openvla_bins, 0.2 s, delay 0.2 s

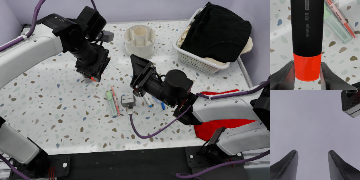R -6 -95 644, -80 -51 33, -15 -36 -92, 35. L -141 -48 675, 15 23 96, 92 32 -22, 26. Camera 718, -1 -52 -85

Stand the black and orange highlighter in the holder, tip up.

115 120 134 126 131 127 100 135 117 127 136 131 122 0
